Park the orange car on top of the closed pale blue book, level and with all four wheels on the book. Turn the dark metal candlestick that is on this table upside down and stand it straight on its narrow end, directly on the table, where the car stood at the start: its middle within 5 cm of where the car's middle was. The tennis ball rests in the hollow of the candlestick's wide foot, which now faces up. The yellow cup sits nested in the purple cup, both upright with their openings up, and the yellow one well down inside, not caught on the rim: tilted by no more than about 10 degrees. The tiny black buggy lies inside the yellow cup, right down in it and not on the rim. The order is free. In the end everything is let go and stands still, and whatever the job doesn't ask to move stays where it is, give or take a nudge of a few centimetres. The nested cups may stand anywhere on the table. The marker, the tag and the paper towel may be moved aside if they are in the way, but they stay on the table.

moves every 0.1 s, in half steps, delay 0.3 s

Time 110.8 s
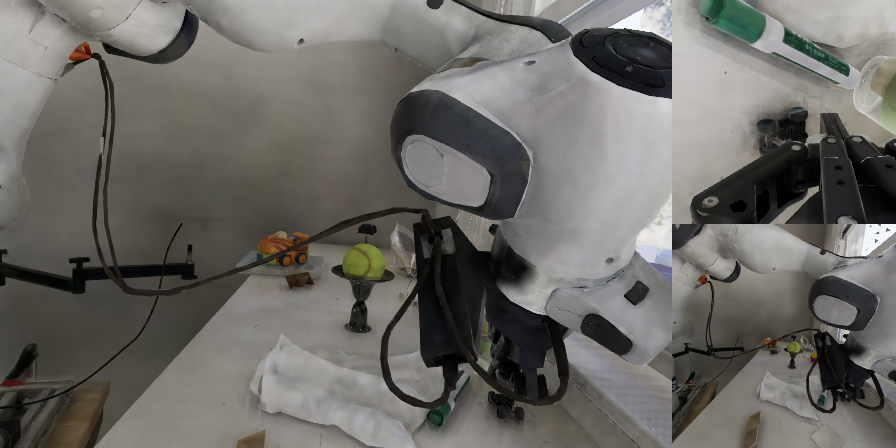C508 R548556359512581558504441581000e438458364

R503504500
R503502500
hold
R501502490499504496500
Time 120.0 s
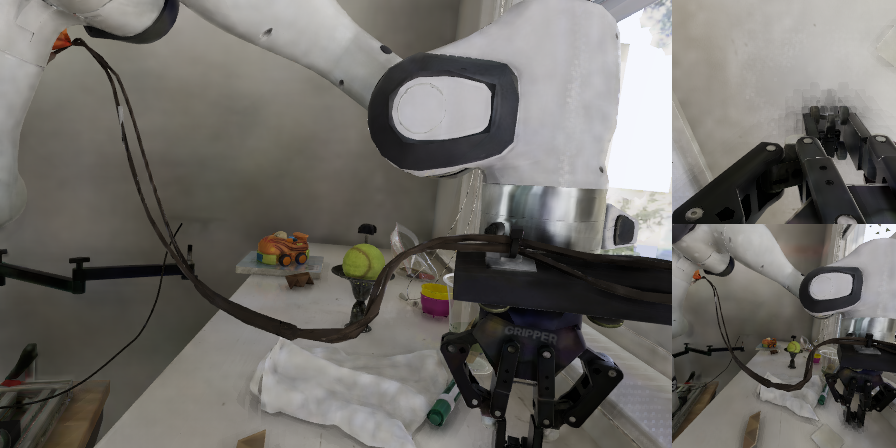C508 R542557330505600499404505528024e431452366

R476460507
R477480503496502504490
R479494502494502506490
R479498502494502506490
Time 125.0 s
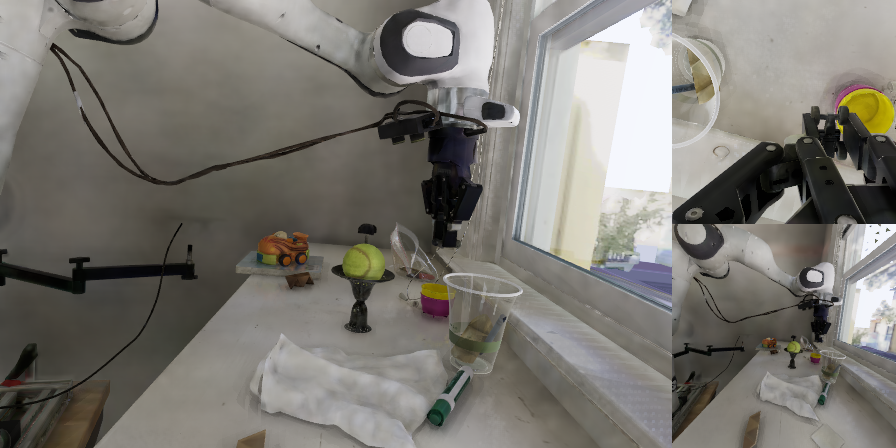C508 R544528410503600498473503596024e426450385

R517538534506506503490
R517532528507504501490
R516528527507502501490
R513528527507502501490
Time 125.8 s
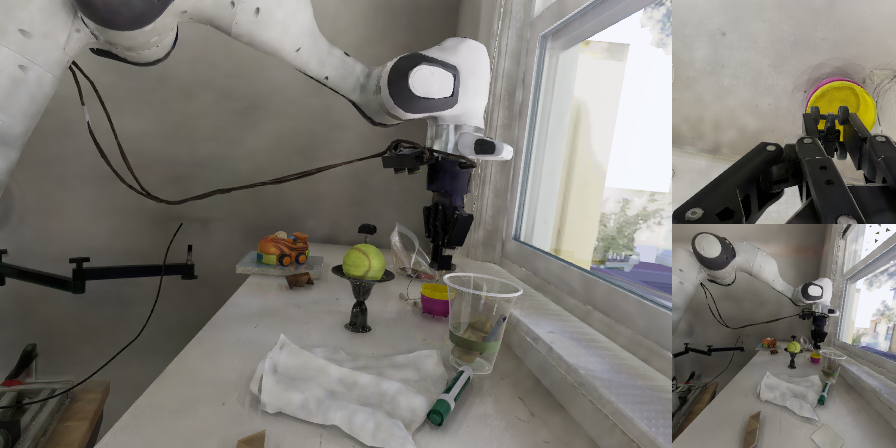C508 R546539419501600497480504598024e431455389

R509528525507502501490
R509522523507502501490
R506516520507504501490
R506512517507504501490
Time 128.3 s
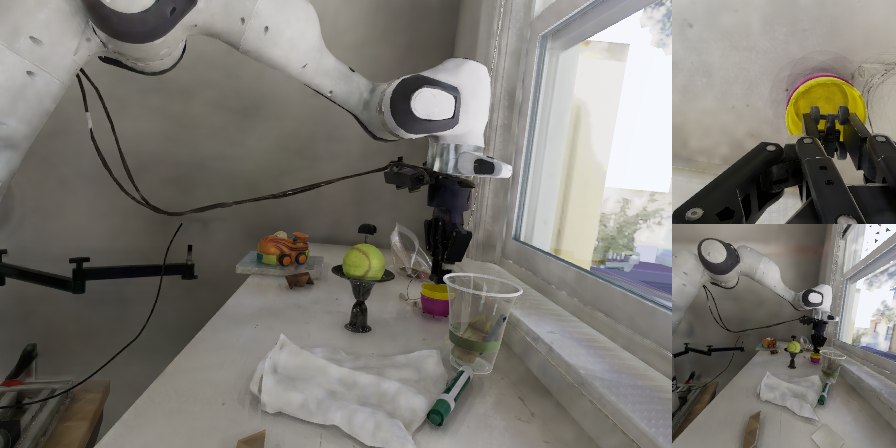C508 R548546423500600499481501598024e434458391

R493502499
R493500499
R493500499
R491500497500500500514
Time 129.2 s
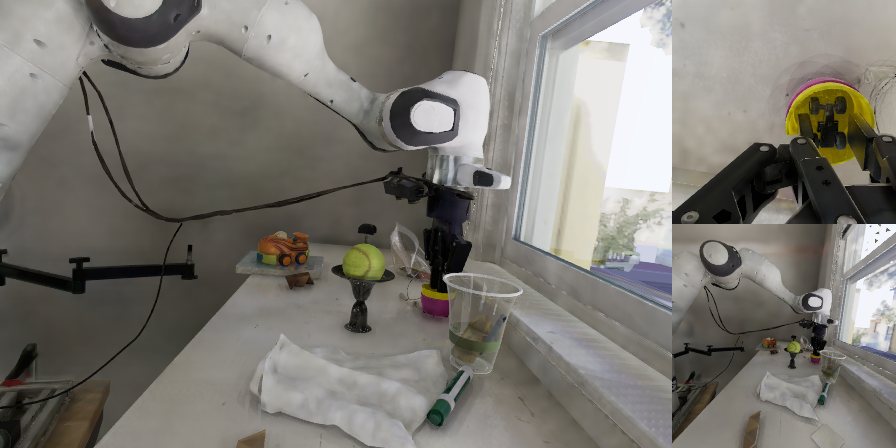C508 R548550423500600499481501598030e435459391

hold
hold
hold
hold
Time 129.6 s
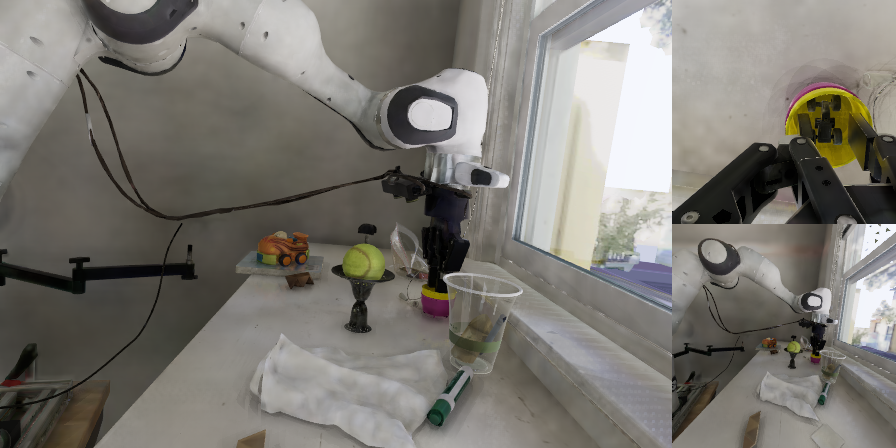C508 R547549423500600499482501598030e434458391

R501492501
R503484500
R503468500
R503454500
R501460499
R500472497
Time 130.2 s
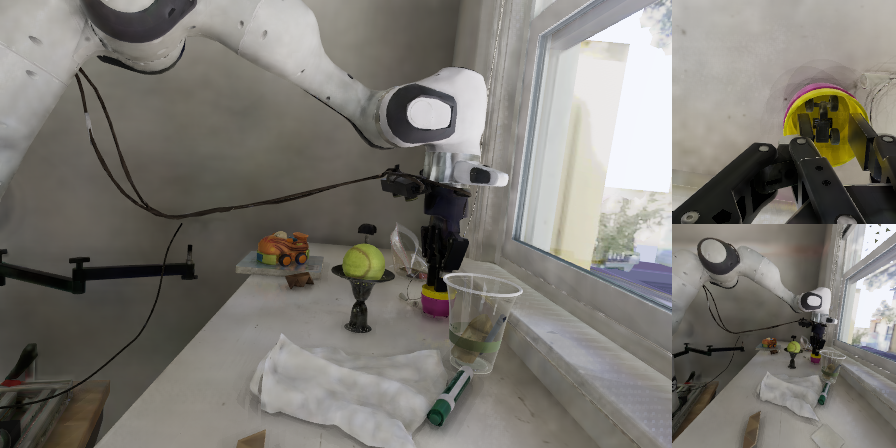C508 R547548424501600500481500598030e433457391

R500486497
R501494496
R501496496
R504496496
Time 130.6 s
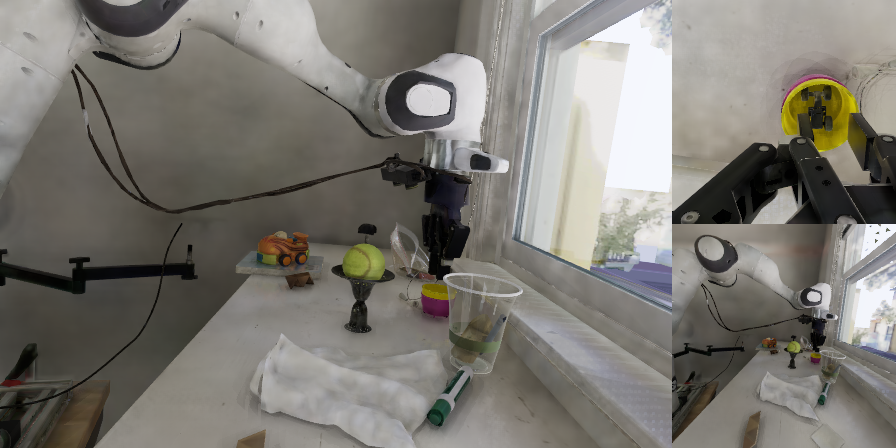C508 R547543424502600501482500598030e432456390

R507498496
R508502497
R510506496
R507506496
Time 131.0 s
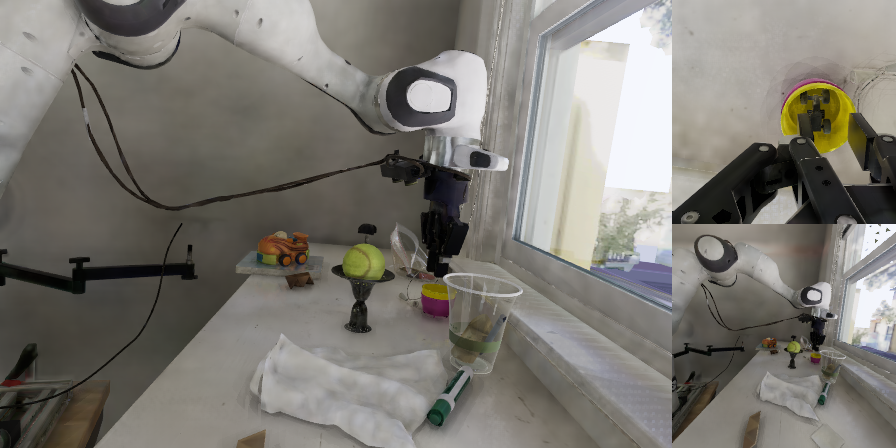C508 R546542424500600500482500598030e432457390

R506504494
R503502494
R501498496
hold
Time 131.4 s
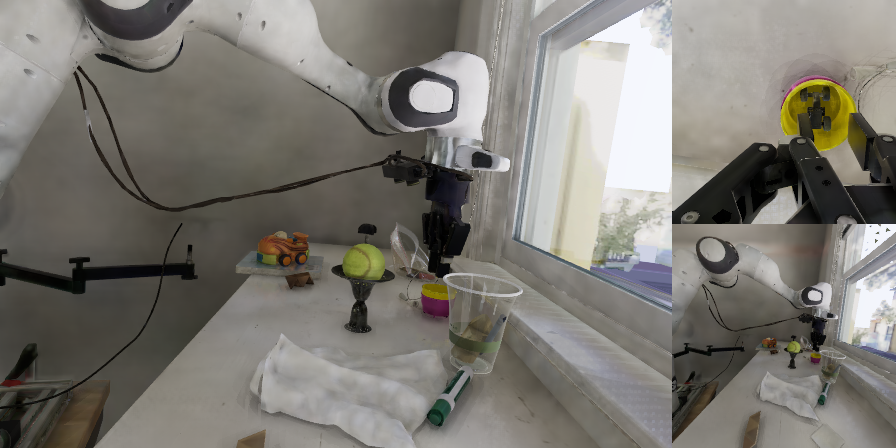C508 R547543424500600499481501598030e433457390

hold
hold
hold
hold
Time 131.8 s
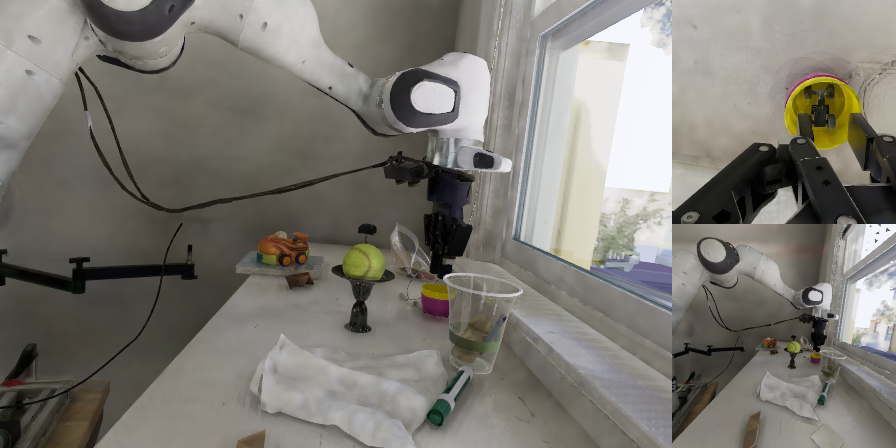C508 R547543423500600499482501598030e433458391

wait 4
R492474500501500501519
R486450500501500501519
R483426500501500499536
R480412500501500499526
R479408502501500499535
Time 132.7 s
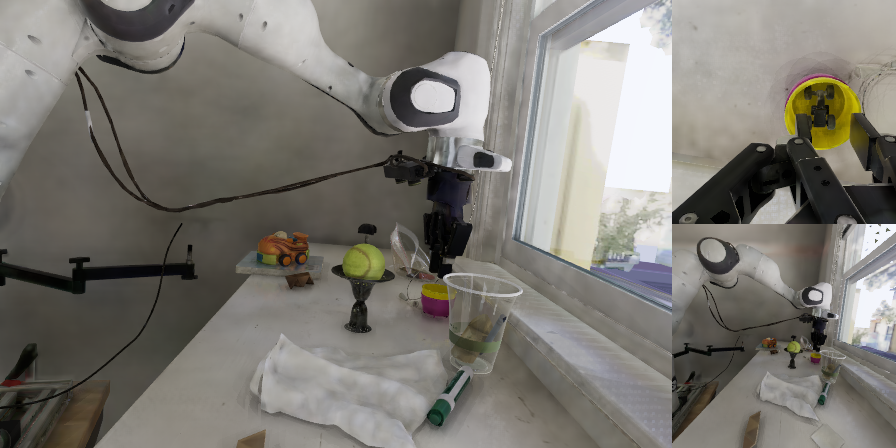C508 R547541423500600499481501598043e433457390

R477410503500500500526
R484438504500500500516
R489468506500500500506
R496492507
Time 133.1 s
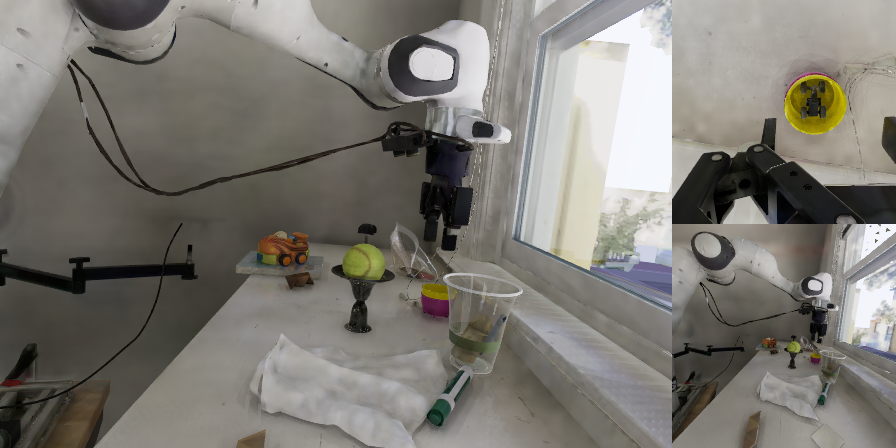C508 R544528423500600499481501598081e430455389

R496504507
R499504507
R499504507
R499504507
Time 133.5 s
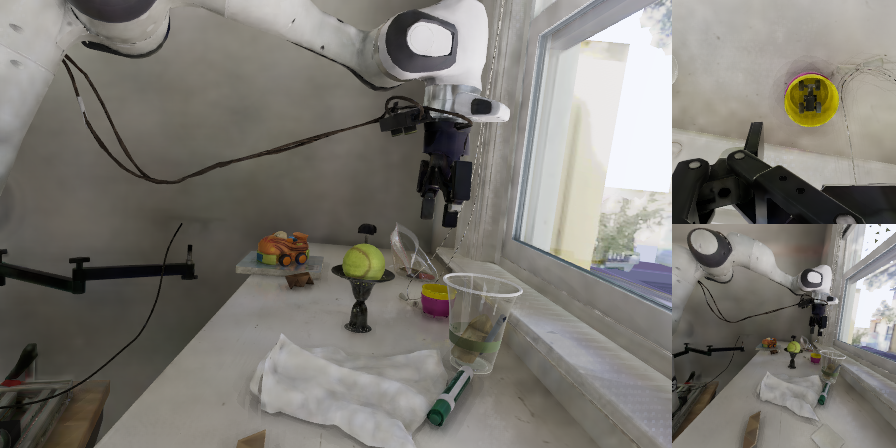C508 R543524423500600499481501598088e429453388

R499504507
R499504504
hold
hold
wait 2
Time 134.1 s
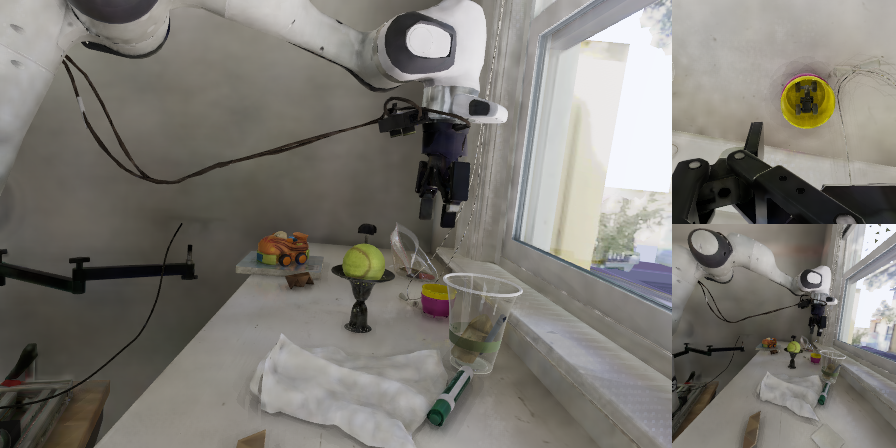C508 R543524424500600499481501598088e429453388

hold
hold
hold
hold
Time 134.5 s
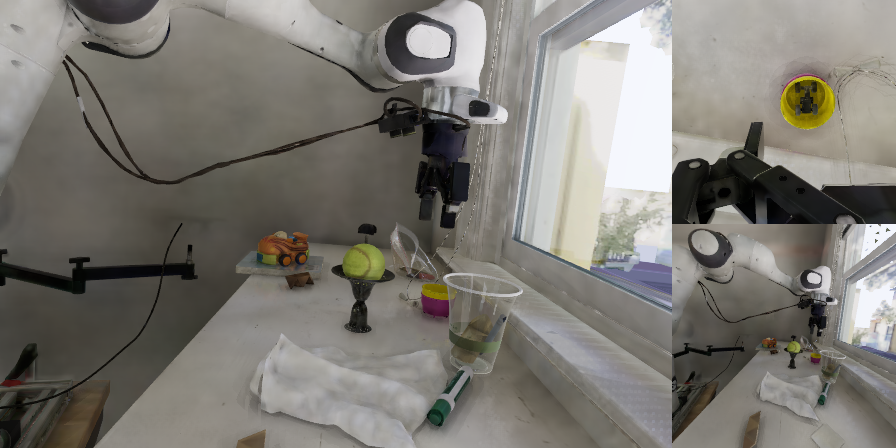C508 R543524424500600499481501598088e429453388

hold
hold
hold
hold
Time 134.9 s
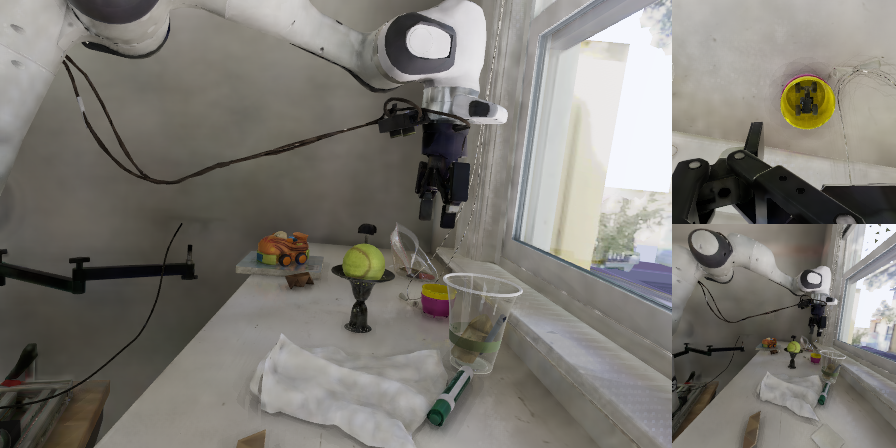C508 R543524424500600499481501598088e429453388

hold
hold
hold
hold
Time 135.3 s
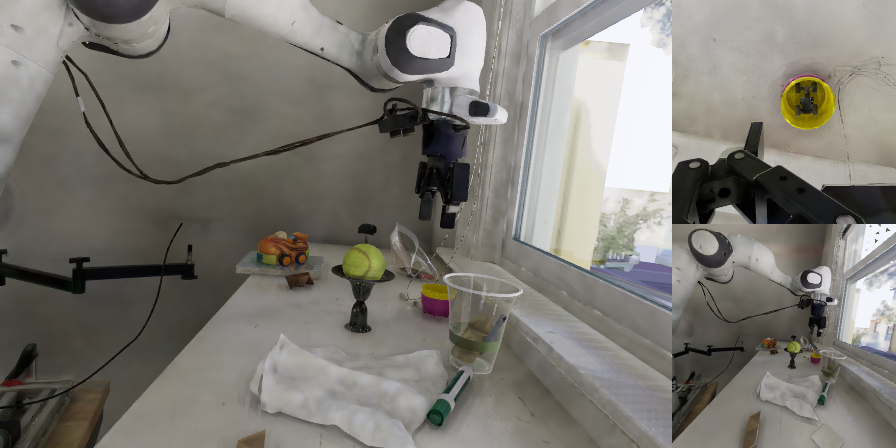C508 R543524424500600499481501598088e429453388

done
